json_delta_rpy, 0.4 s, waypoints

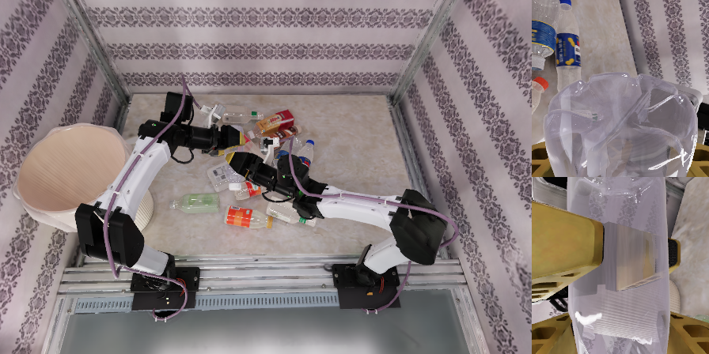R 257 91 270, 51 86 -6, 30 -24 -92, 48. L 302 77 281, 13 -89 -45, -26 -46 85, 49. Camera -181 25 950, 49 -3 -87, -3 -100 2

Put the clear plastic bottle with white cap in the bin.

{"right": {"position": {"x": -2.3, "y": 1.0, "z": -2.8}, "rotation": {"roll": 0.2, "pitch": 0.4, "yaw": 0.4}, "grip": 0.94}, "left": {"position": {"x": 9.1, "y": 0.8, "z": 3.0}, "rotation": {"roll": 0.5, "pitch": -3.1, "yaw": 0.8}, "grip": 0.27}}
